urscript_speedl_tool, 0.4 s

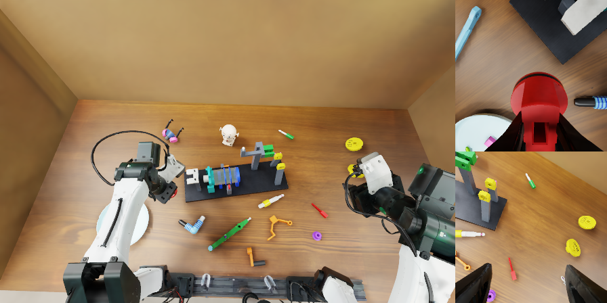R 333 566 225, -11 72 69, 90 -22 37, 61. L -206 751 270, 6 98 19, 83 5 -56, 22. Camera 895, 0 87 49, 100 0 0

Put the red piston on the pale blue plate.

speedl(in_tool([-0.048, 0.047, -0.001, -0.15, -0.18, 0.43]), a=5) # right
rq_move(89) # right
speedl(in_tool([-0.065, -0.028, 0.106, -0.08, -0.28, 0.26]), a=5) # left
rq_move(230) # left
